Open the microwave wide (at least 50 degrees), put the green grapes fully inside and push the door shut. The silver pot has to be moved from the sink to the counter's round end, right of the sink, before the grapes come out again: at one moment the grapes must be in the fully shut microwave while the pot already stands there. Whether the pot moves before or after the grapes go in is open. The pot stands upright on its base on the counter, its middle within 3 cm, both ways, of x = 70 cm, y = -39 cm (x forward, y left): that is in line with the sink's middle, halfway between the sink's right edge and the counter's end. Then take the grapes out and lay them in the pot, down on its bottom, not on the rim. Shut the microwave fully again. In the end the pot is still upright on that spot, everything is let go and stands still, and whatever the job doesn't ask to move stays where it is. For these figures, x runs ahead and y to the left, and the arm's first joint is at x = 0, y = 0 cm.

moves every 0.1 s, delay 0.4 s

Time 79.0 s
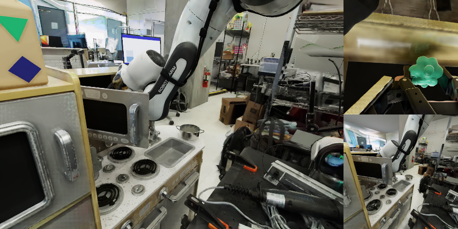C522 R430564413428561534457500410040e550470344

R530495493498502497490
R541493494497505494490
R548490497496507492490
R556488498496509490490
R549489496496508491490
R552492495496509491490
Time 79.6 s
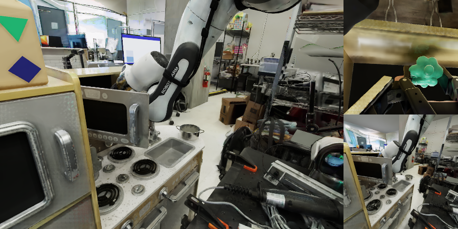C522 R434564413429561535456500410040e550468343

R555496495495511490490
R561499496495513490490
R551499495495511491490
R552500497496511492490
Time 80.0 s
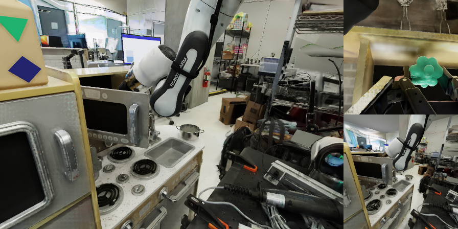C522 R444562415433564538451502413040e552460341

R553502500496512492490
R558505504496514492490
R548504500496511493490
R547507503496511494490
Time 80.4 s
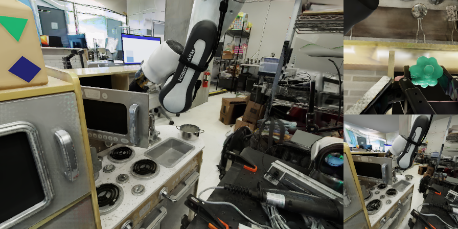C522 R456561417441568543444503417040e553454336

R550508510497513494490
R554511516497514493490
R542509509497511494490
R539512510497511495490
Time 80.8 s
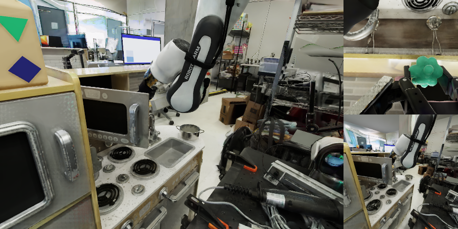C522 R466563420447570547437505422040e553451333

R539515512497512495490
R543518518497514495490
R535517513497511495490
R534519516497512495490
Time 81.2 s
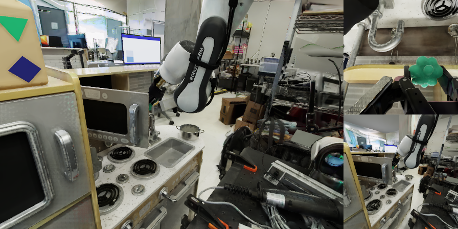C522 R479565426456572553429508430040e553450331

R534520518496513494490
R537522523496514493490
R529518519497511494490
R528518522496512494490
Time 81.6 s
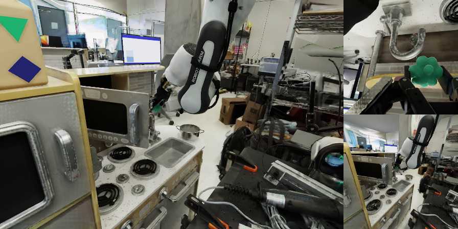C522 R489567433463573557422509438040e552451331

R530519525495513494490
R533521530494515493490
R528517525495512495490
R528518527494512495490
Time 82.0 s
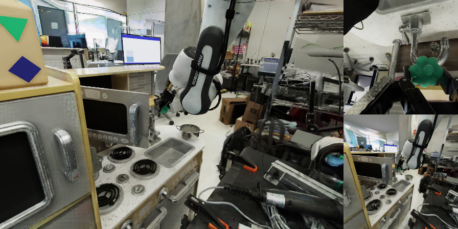C522 R498572439473576559417512446039e551453332

R530520528493512495490
R532523531491514495490
R526519525493511497490
R526520526492510498490e511513523
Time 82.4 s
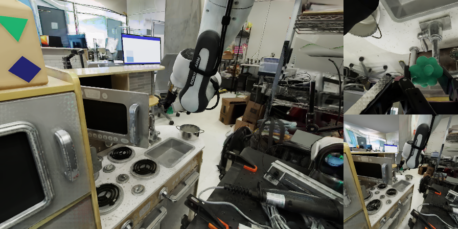C522 R506575447483579560412515455039e551456335

R527521526491510499490e514514526
R529524528489510498490
R523520522491507498490
R525521524491506500490
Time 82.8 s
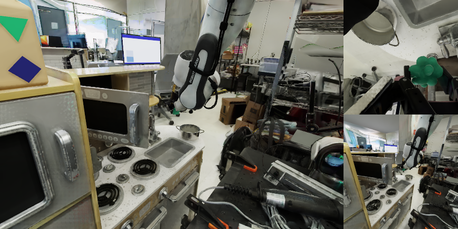C522 R514579456492582557408516464039e554459341

R526523525490505501490
R529526527489505502490
R524521523491504501490
R523524524492503503490
